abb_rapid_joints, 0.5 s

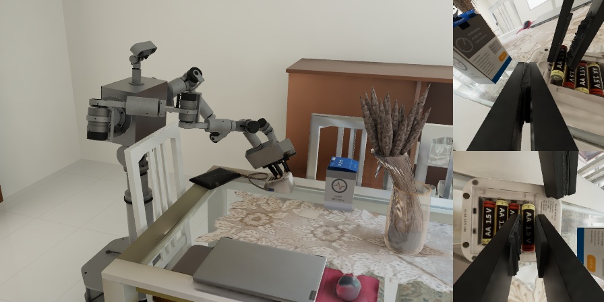R joints 5 95 6 -25 85 46 -43, 591 82 78, 45 36 -81, 87 3 50, 13. L joints 42 86 -86 -66 -68 43 77, 618 133 86, 50 -82 -29, -83 -36 -43, 0. Camera 982 -1680 836, -32 88 -34, 94 34 0
T_ROB_R: MoveAbsJ [5.4,94.9,5.7,-24.6,85.2,45.8,-43.4], vmax, fine, tool0;
T_ROB_R: g_MoveTo 13.2;
T_ROB_L: MoveAbsJ [42.2,86.0,-86.4,-66.0,-68.0,42.7,76.5], vmax, fine, tool0;
T_ROB_L: g_MoveTo 0.0;

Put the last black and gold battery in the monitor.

T_ROB_R: MoveAbsJ [5.1,95.6,6.3,-23.2,85.6,45.6,-44.7], vmax, fine, tool0;
T_ROB_R: g_MoveTo 6.7;
